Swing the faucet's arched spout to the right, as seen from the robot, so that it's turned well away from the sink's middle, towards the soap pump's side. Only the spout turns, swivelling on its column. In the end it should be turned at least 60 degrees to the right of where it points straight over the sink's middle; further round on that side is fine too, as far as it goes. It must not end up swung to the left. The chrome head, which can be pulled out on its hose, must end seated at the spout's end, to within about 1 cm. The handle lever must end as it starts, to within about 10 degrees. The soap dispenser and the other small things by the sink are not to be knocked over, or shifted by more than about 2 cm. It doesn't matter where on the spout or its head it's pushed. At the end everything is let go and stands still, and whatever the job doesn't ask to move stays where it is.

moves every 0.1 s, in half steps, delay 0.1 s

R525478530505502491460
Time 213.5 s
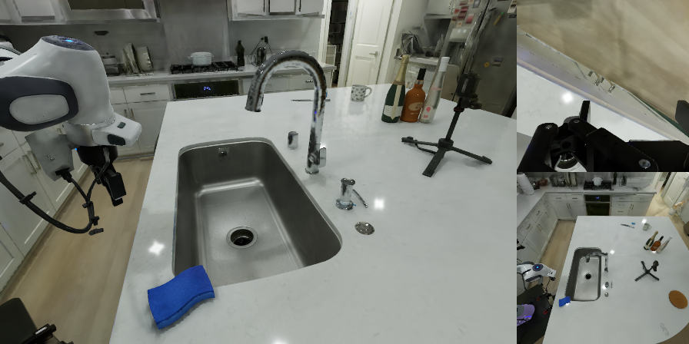C530 R407592377481597514430476567087e363481273

R550454559509506484460
R576432587513508475460
R590422603516510471460
R599420610517510469460
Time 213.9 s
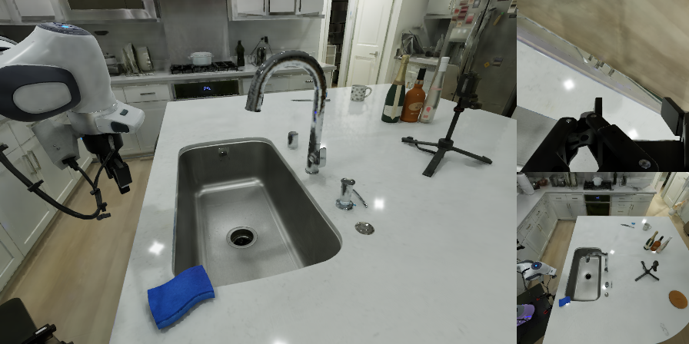C530 R414586384489597520429478567058e363481274

R603422611515510469460
R607422610515510469460
R607422610515512469465
R609422610515512469476
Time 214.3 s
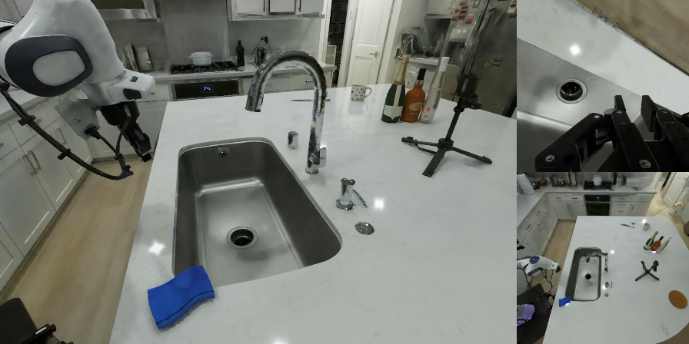C530 R427573398505596529429483569018e366481279

R612422609517512469486
R612420607517512469500
R615420605517512469500
R617420604517510469500
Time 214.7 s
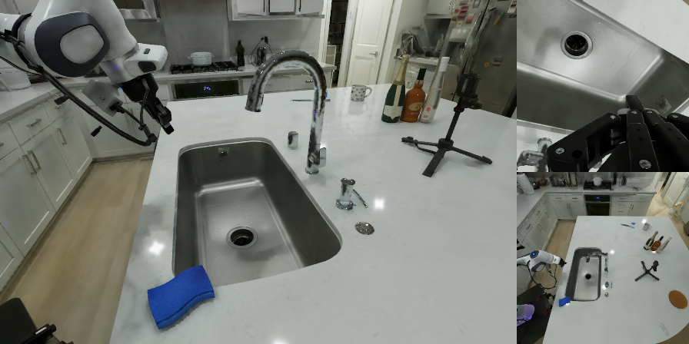C530 R442562412522591536431488571000e371483286

R617418604517510469500
R619418603519510470500
R624418602519512470500
R627416596519512470500
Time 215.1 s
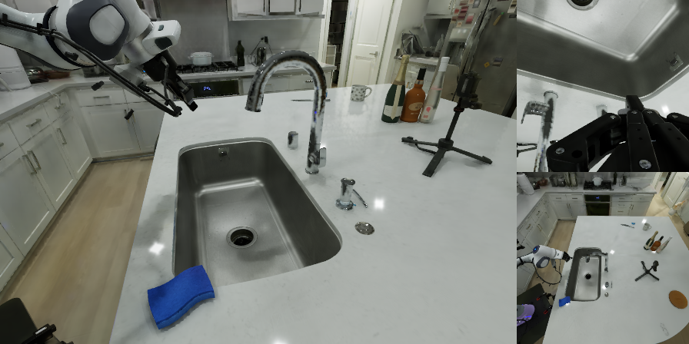C530 R458550425537583542432493573000e377485295

R632416596519512470500
R635414592519510468500
R635414590519510468500
R634414586519510468500
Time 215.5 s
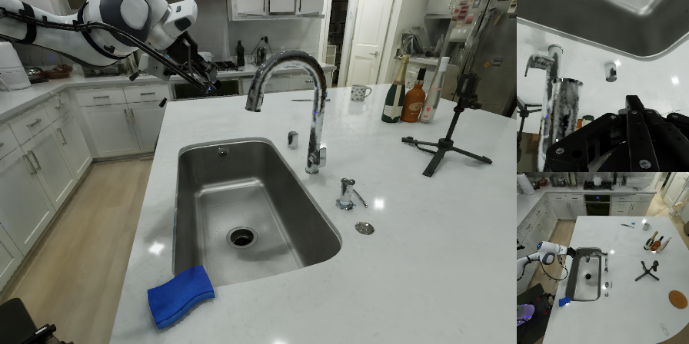C530 R475538436551572547435496576000e384490304

R632414585519510468500
R615424574516510471500
R598436566513508475500
R565456551509506482500
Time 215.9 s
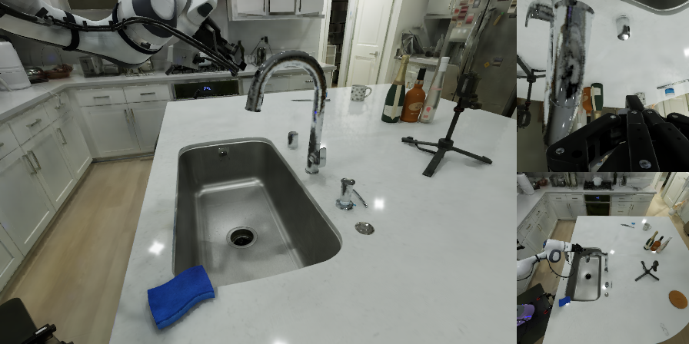C530 R492527444562561549438499579000e391497313

R540470538508502488500
R522480525505502491500
R512482516504502493500
R510484511502502494500
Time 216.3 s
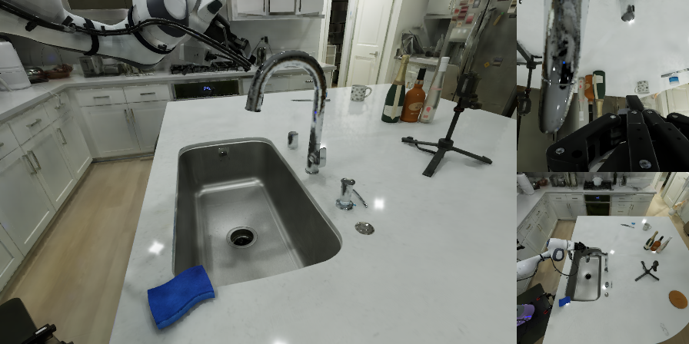C530 R498524449565557550439499579000e394502318

R508486508
R507492506
R505498503
hold
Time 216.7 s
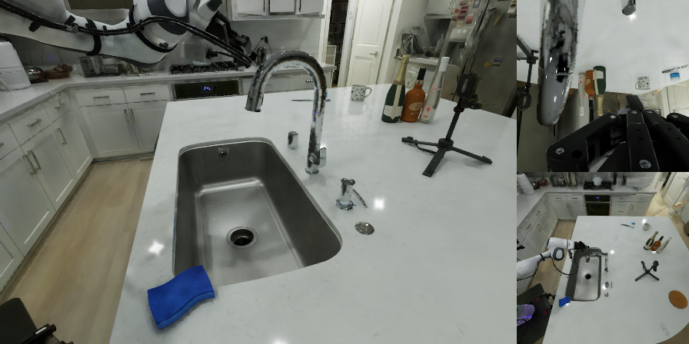C530 R498522450566555550440500580000e394503319

hold
hold
hold
hold
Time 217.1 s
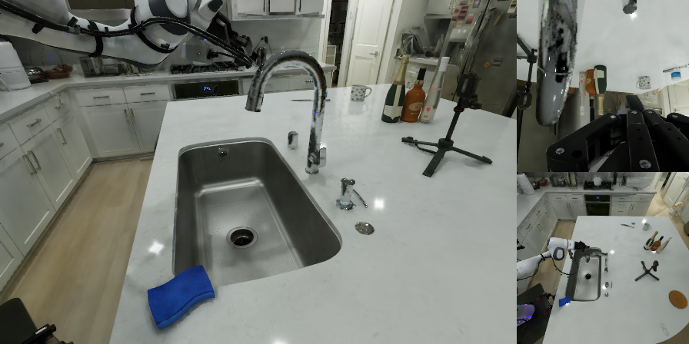C530 R499522450567555550440500580000e395504319

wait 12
R506510491
R514518487
R522524481
R525528476
R525524469
R521518466
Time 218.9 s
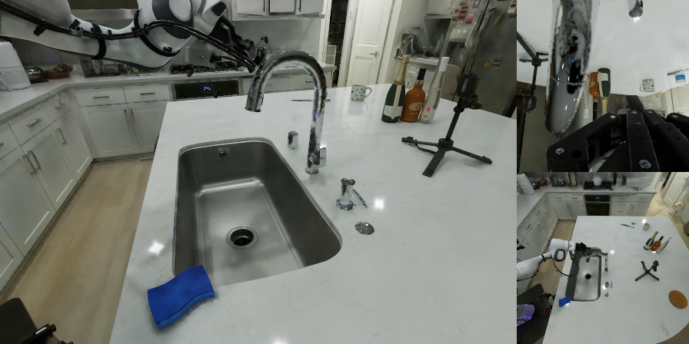C530 R502525448567556549441501581000e395504319

R515512460
R510504455
R505500452
R501498451
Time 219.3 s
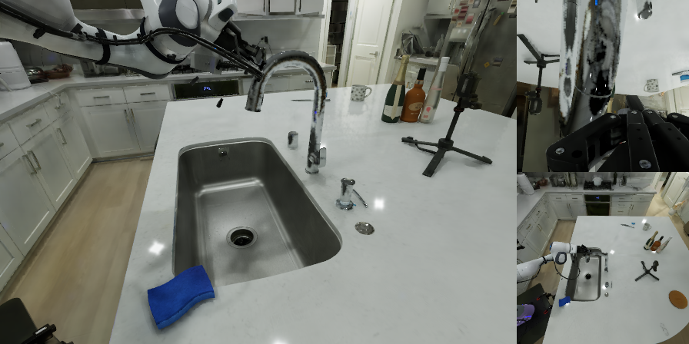C530 R506527443568555549442500581000e396502317

R502498445501494498500
R506500439501494498500
R521502423500494500500
R533504407
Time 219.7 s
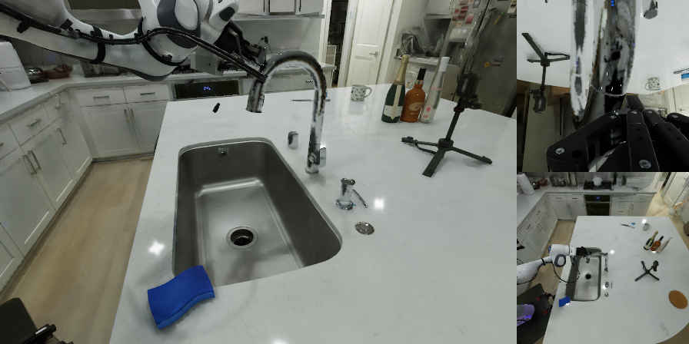C530 R507527438568554550441500581000e395499313

R534504414
R542504414
R547504419500494500500
R552502423500492500500
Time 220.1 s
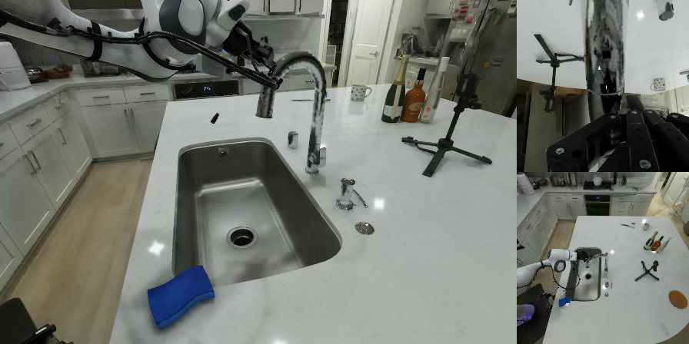C530 R513527427567555549441500581000e395497308

R563502426500494500500
R573502429500494500500
R575500437
R586500449501494498500
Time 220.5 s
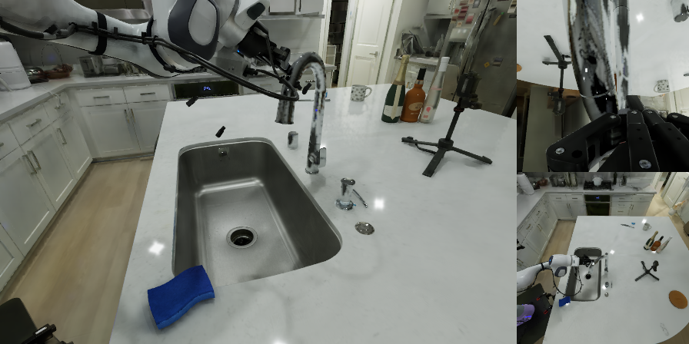C530 R522527417566556550440499580000e398496304

R596500460501494496500
R603500472501496496500
R612500483
R620498493
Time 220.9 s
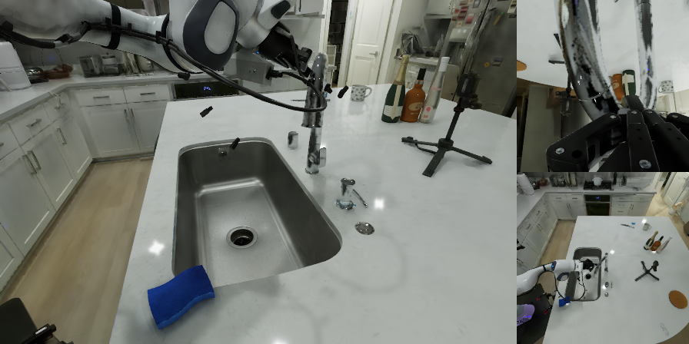C530 R532527410565556551439500579000e403498302

R603498501
R595496509505496497500
R586496513505494497500
R542480507505494497500
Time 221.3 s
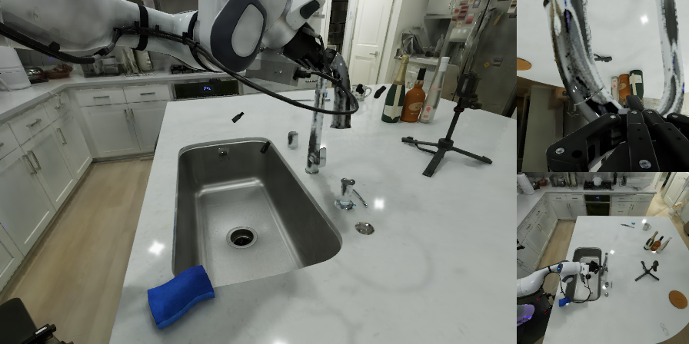C530 R543528408565557550439501579000e410505305

R501464496505496497500
R458436480505496497540
R426412468505496497540
R407404454502498499540
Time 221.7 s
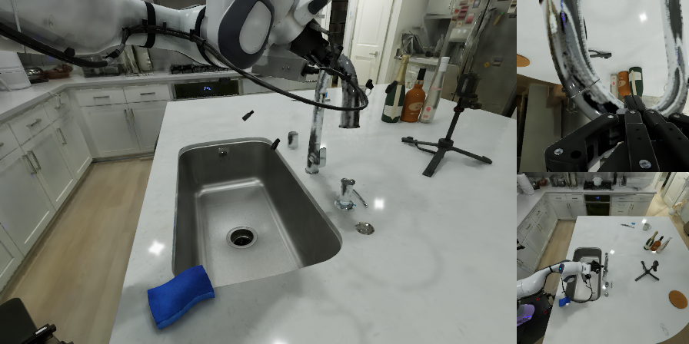C530 R545524409565556551438501578007e411506305

R399410444502498501540
R422444452501498502540
R446480463501498504540
R469504475499498504540
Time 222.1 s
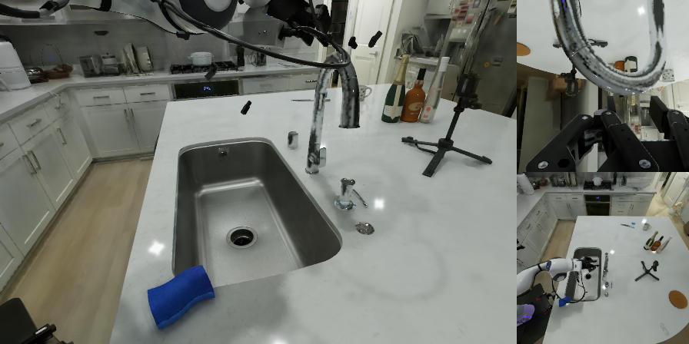C530 R534510404566554553437501578045e402497299

R483516485499498504537
R490514491499498502528
R493506494501498502518
R493500494502498501509
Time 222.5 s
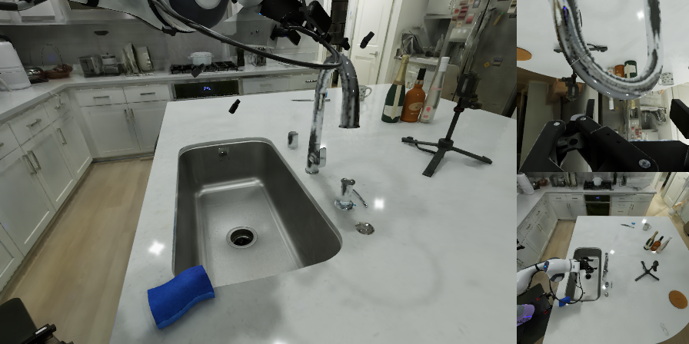C530 R532511402565555552438500578083e400494297

R495494497
R497494497
R500496500
hold
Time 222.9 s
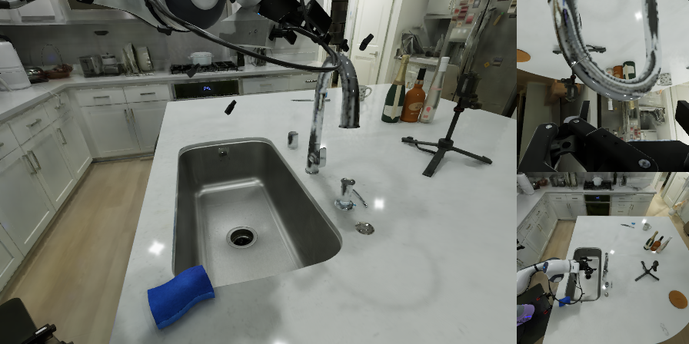C530 R531511402564555553437499578087e399494297

R503500503
R503500503
R503500503
R503500503
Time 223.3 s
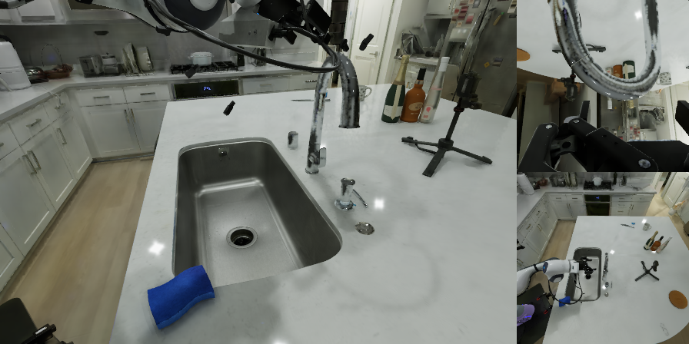C530 R531511402565555553437499578087e399493296

R503500503
R503500503
R503500503
R503500503
R503500503
R503500503
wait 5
R501496502
R501496502
hold
hold
hold
hold
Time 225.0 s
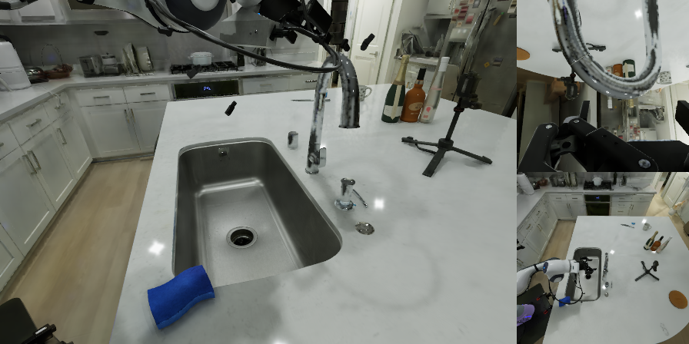C530 R531511402565555553437499578087e399494297

hold
hold
hold
hold
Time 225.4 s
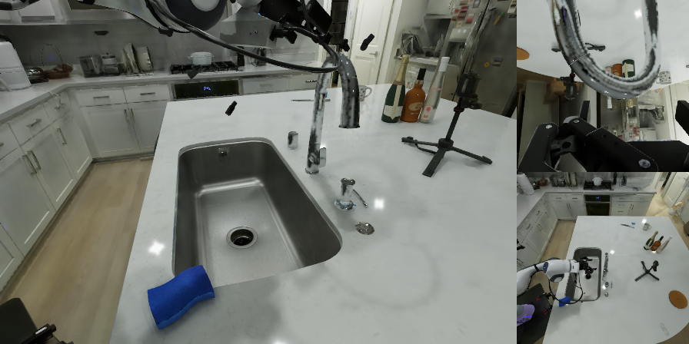C530 R531511402565555553437499577087e399494297

hold
hold
hold
hold
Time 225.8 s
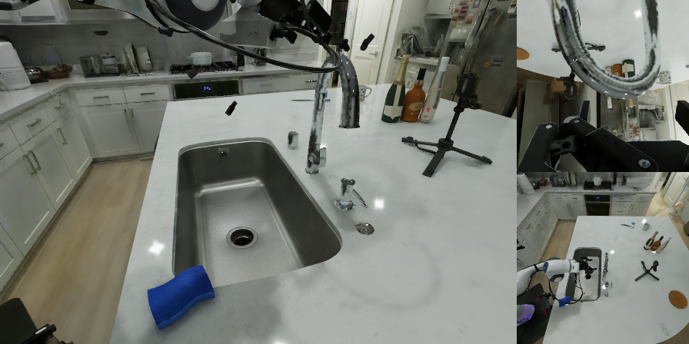C530 R531511402565555553437499577087e399494297

hold
hold
hold
hold
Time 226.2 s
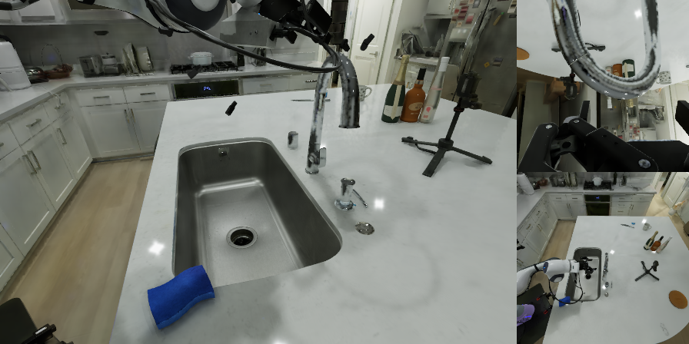C530 R531511402565555553437499577087e399494297

done
